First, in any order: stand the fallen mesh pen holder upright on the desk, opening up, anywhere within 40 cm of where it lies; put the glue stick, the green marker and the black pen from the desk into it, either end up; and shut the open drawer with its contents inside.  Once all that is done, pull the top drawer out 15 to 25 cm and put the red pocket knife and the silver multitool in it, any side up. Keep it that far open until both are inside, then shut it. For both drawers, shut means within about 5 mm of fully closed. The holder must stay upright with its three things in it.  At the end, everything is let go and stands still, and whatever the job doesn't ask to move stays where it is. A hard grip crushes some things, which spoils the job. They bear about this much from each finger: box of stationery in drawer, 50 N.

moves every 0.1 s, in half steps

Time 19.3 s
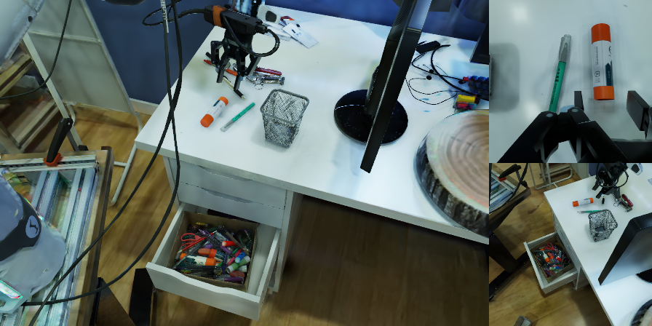C551 R486671451476586455413500549049e442562391

R485514517
R487512517
R487512515
R488508513
R492504510
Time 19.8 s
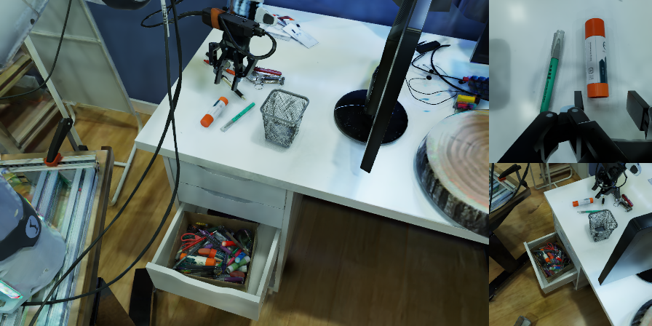C551 R484674452475586456413500549049e442563392

R494500509
R495500507
R495498507
R495500505
R495500505
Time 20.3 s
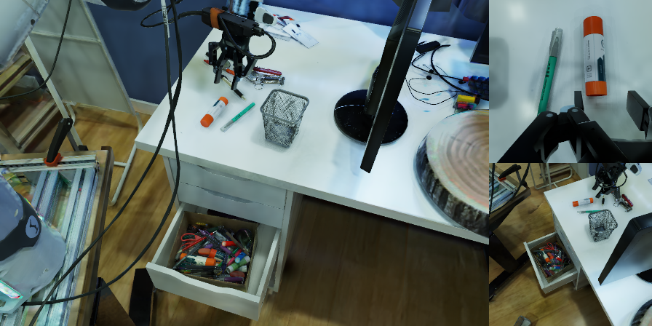C551 R484674453475586456413500549049e442564392

R496500503
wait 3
R499496496
R499496496
R499496496
R499496496
R499496496
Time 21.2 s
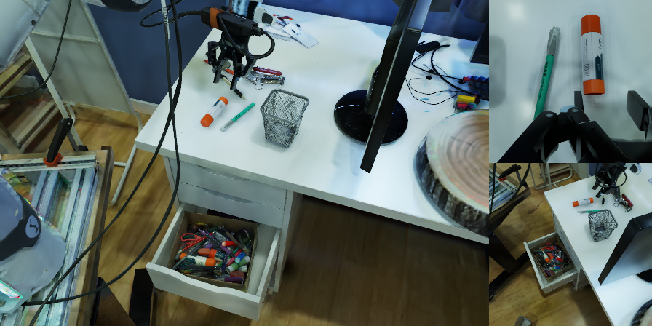C551 R484674453475586456413500549049e442564392

hold
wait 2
R497522484
R493540473
R491550465
R491556467
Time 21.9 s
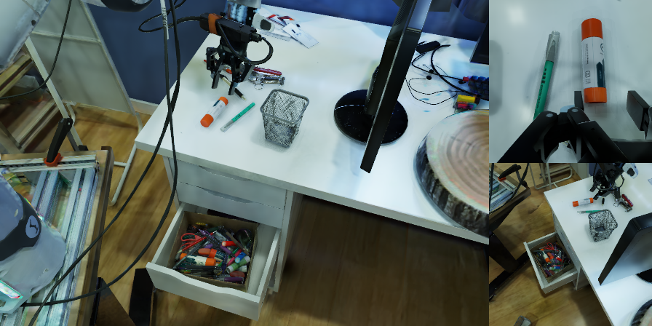C551 R482677451474586455413500549049e442564392

R494550471
R495542475
R498528482
R501524485
R502520489505498497500
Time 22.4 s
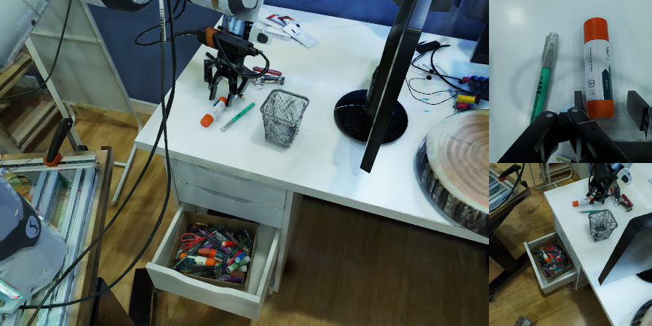C551 R480684447474585455413500549049e442564392

R502522489505498497500
R502522489
R502522489
R502522491
R505518493
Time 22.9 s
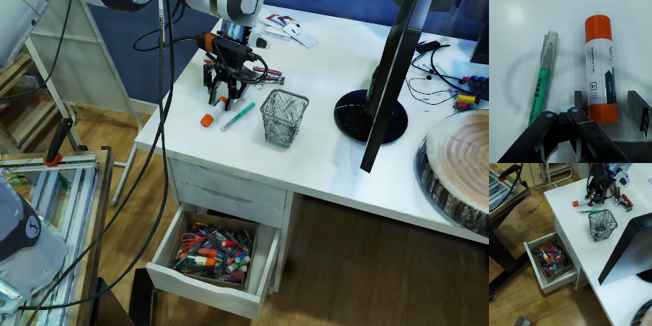C551 R480687446474585455413500549049e442564392

R505516495
R505514495
R505514495
R505514495
R505514495
R505514495
R505514495
R505514495504498499460
R505514495504498499460
R505516495504498499460
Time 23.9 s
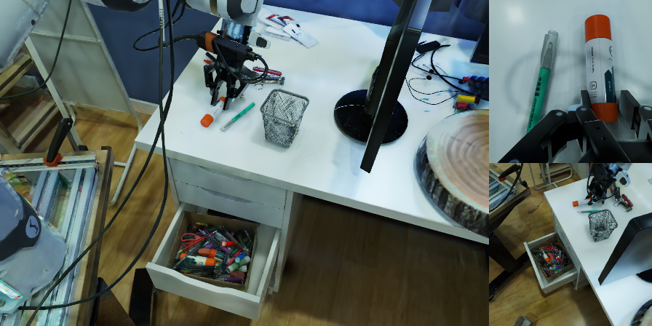C551 R480686447474586455413500549032e442564392

R505516493504498499465
R503516493504498499472
R503516493504498499472
R503516493504498499472
R503516493
R503516493
R503516493
R502516491
R502498491
R502480491
R502450491
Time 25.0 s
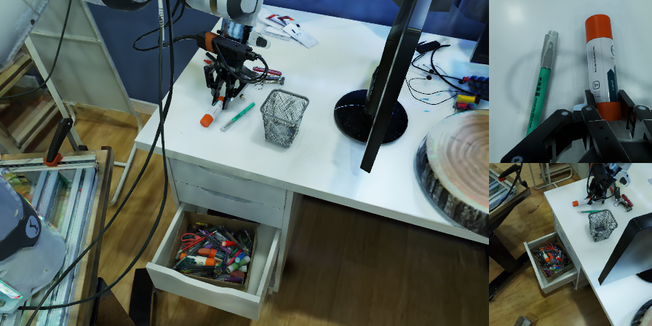C551 R480686447475586455413500549027e442563392

R502420491
R503396493
R502382489
R496408482
R496442478
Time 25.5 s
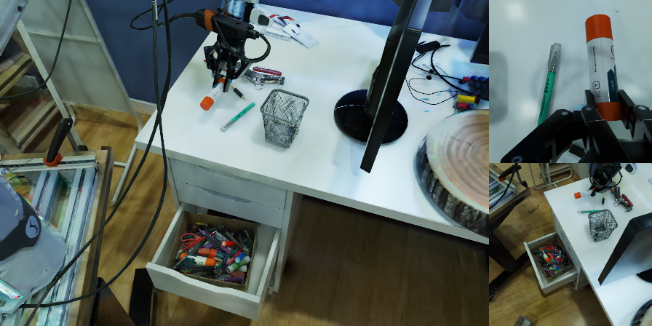C551 R481671449475587458413500550027e441554390

R493472477
R493490477
R496494478
R499492484
R500488488
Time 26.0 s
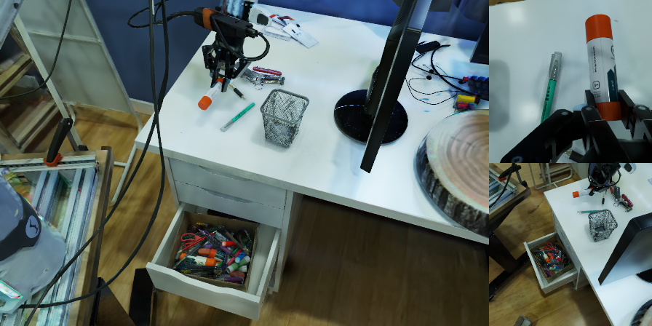C551 R480670447475586457413500550027e440552389

R503488493
R501490496
R502494498
hold
R500504502
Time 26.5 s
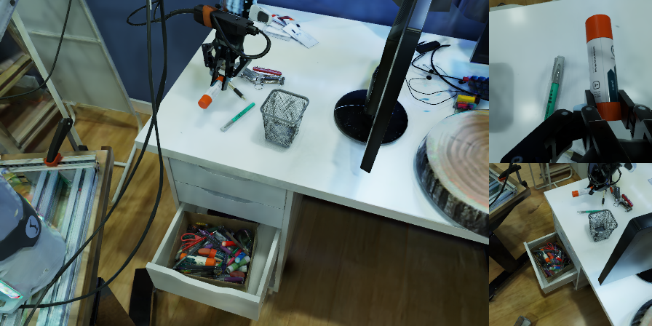C551 R481668445475586456413499549027e440549388

R500506502
R501506504
R501504504
R501504504
R501504504
R501504504
R501504504
R501504504
R501504504
R503504504
R503504504
R501504504
R501504504
R501502504
hold
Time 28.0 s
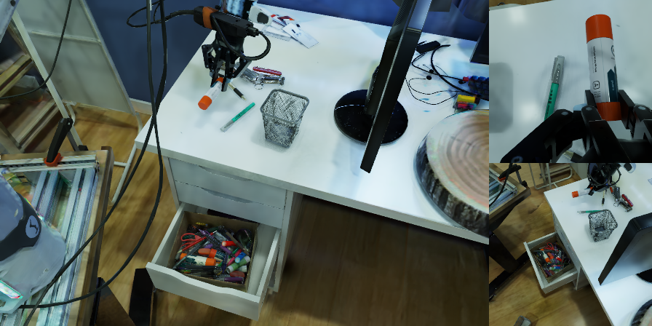C551 R481669445475586456413499549027e440550388

hold
hold
hold
hold
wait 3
R507484495512498510490
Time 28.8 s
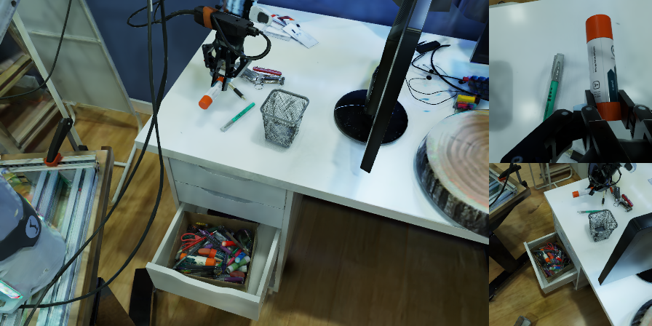C551 R481669446475587457413499549027e440550388

R516468491524496518490
R522454487536494527490
R522440479543494532490
R520432476547494533490
R513430475549492533490
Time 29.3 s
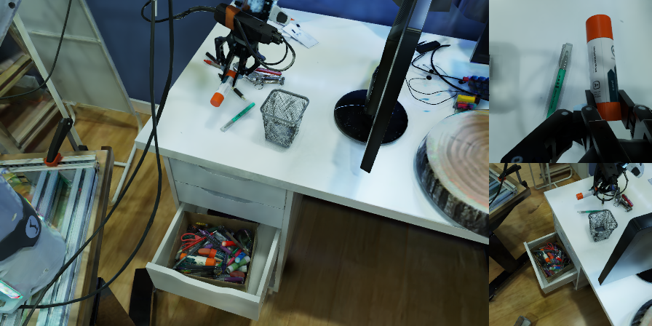C551 R488663445464589473412477541027e447545381

R507432476551492529490
R504434477552492524490
R504434477553494520490
R504434477553494518490
R505432476554496514490
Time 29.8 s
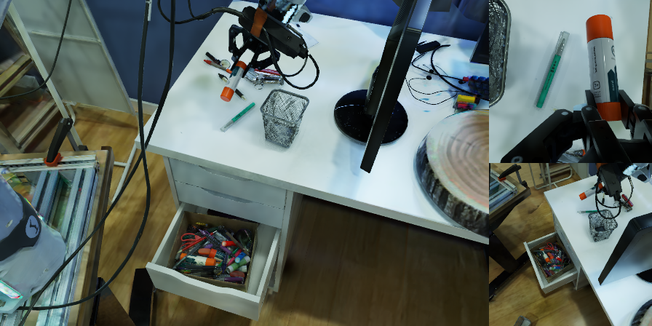C551 R494652442452588498415454525027e452535368

R507430476555498509490
R509430476556498503490
R511428473557500499490
R513428473556502495490
R513426471555502491490
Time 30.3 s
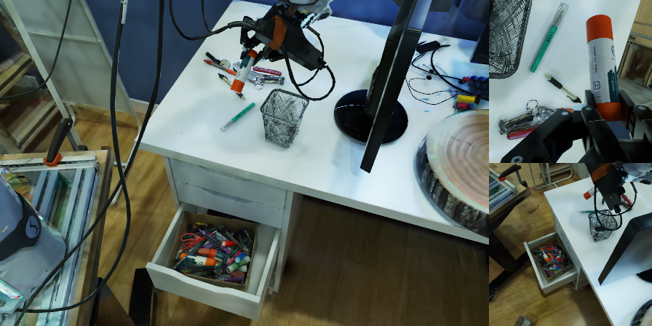C551 R500641440450582527415447506027e453526356

R515426471552504486490
R514426469551506482490
R516426468550508476490
R516426466548510474490
R519436464543512469490
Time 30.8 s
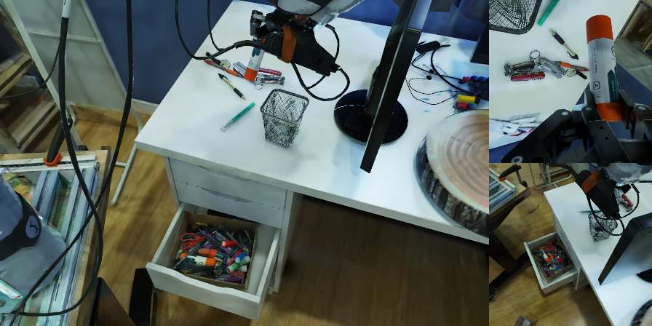C551 R507629438460574554410457493027e449518346

R523446461538514464490
R530474457533516459490
R534498455528518456490
R537524452524520455490
R541542449522520455490
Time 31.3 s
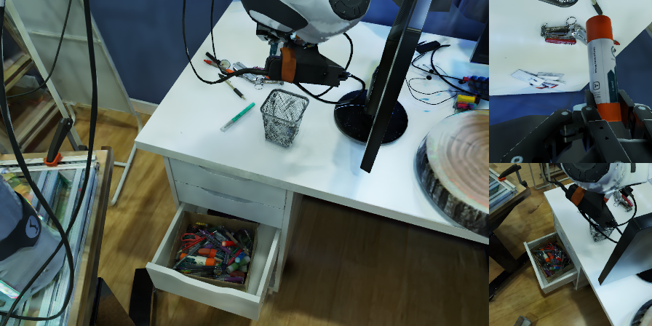C551 R515626434481568571402479494027e444512341

R535560450516518460490
R531572451514516467490
R518584460508510478490
R509592465504506487490
R504596471501504494490
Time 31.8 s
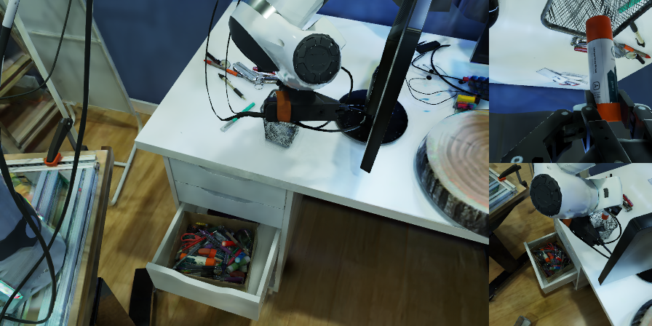C551 R520640427498563578400498499027e449516340

R504594477499504496490
R507572482499506496490
R511562485499506496490
R514552487501506496490
R514544487501506496490
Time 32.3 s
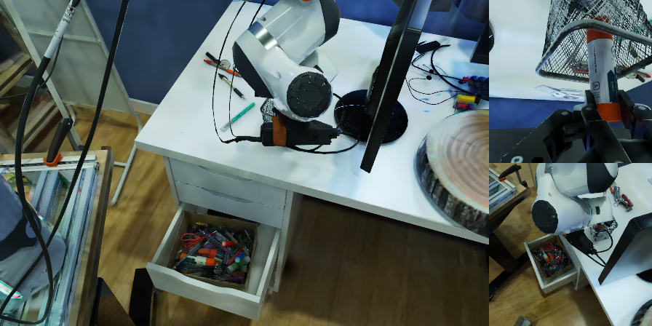C551 R519653425498563578400498499027e456522340

R514540487499506496490
R513536485499506496490
R512524487499506496490
R512520487499506496490
R511520485499506496490
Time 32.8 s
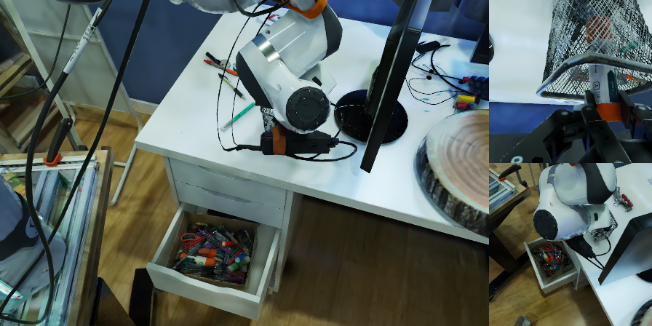C551 R519658425498563578400498499027e459526340

R511520485499506496490
R509522484499504496490
R509522484
R509518486497506496514
R509512486498506498513
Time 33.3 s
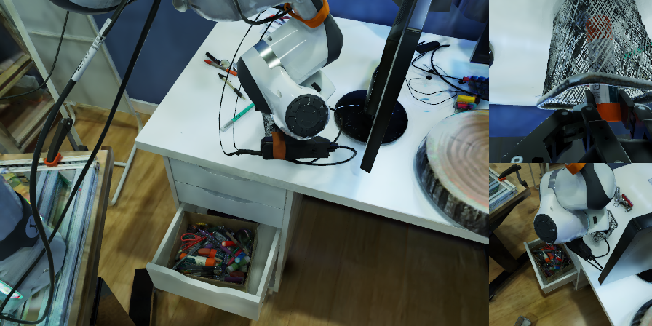C551 R520662424498562578400498499031e461528340

R510506488497506496513
R510504488499506496506
R507504486497506496500
R505506487
R504506487
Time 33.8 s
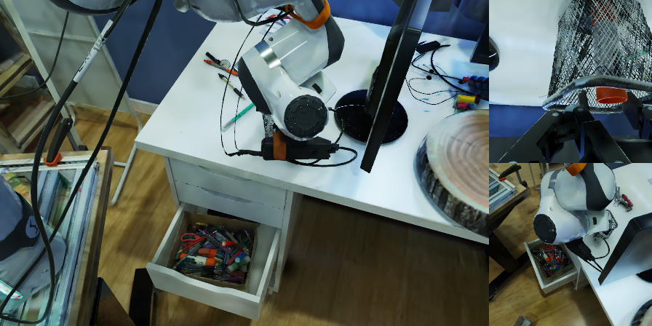C551 R521662424500563578400499501040e461528340

R500504490
R496502493
R495502495
R495500497
R496498499
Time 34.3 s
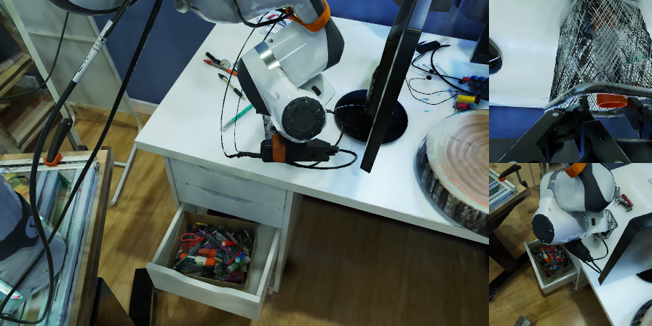C551 R521663423502563577400500502040e461528340

R498496498
R498496500
R498496500
R498496500
R498496500
R498496500
R498496500
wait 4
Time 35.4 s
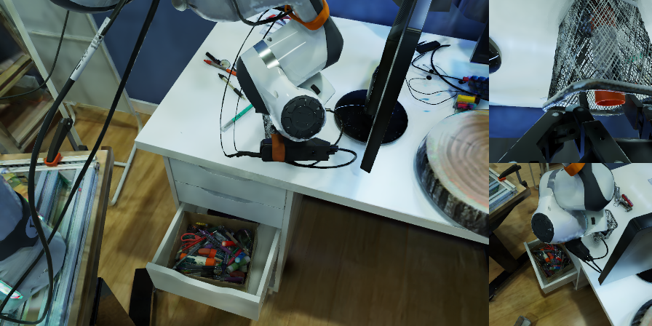C551 R521662423501563577400500502040e460527340

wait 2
R498476480
R496450462
R469436467493510505500
R441430481487518509500
R427438494484522509500
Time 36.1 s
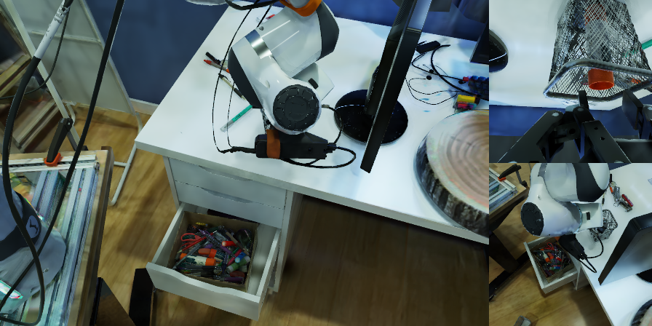C551 R518656419505566575400499508040e454521340

R412450507478526511500
R403458515476528511500
R413468515478526511500
R413480515476528511500
R415492515474534511500
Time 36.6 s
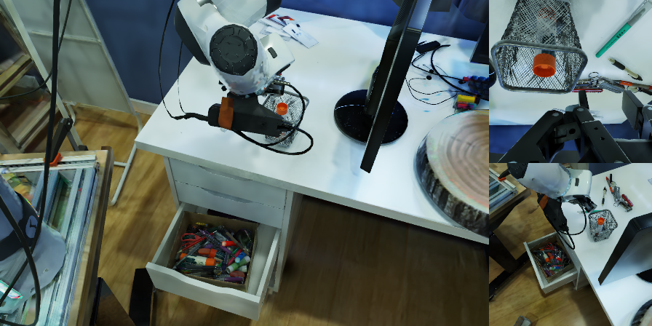C551 R503650421513577562403497525040e440511345

R418518516472538514495
R420540520470540514495
R434564519472538514500
R455578519476534513500
R478584521480530510500
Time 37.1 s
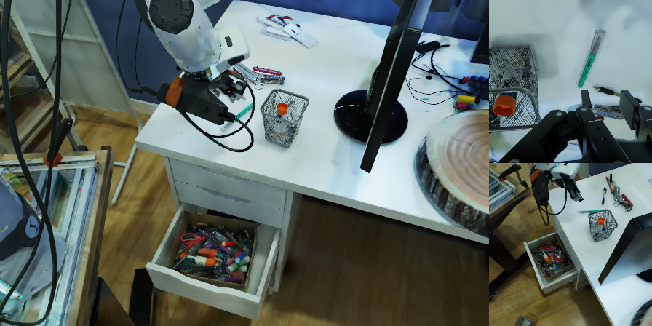C551 R486656422520588543413496548035e435512354

R502570518485518505500
R509564516487514505500
R513556516488512502500
R511552516488514502500
R507548517490512502500
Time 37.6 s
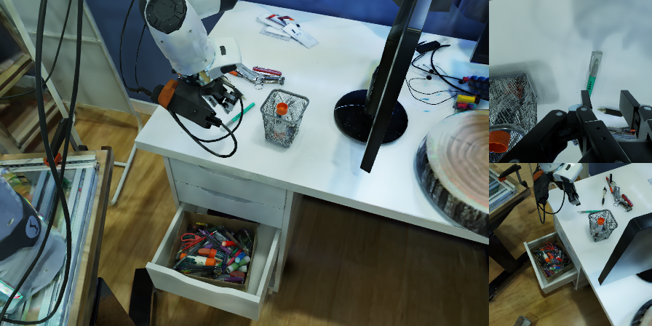C551 R484665423521592534418497557035e436518364

R505544517490510502500
R505540515492510502500
R507536513493510504500
R507536513493510504500
R507536513493510504500
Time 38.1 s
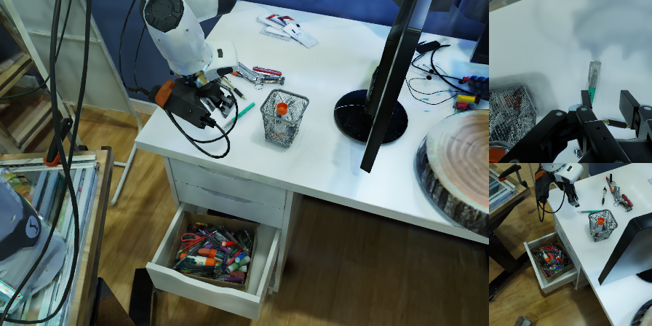C551 R483669423521593529420499560035e435521369

R507532515495508503500
R507528515496506503500
R507522515
R509518513
R509516513
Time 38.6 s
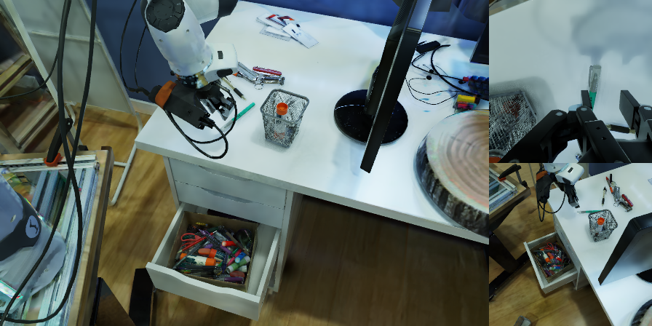C551 R483670424521594527421499562035e436523370

R509516513
R506516511
R504512507
R501508504
hold
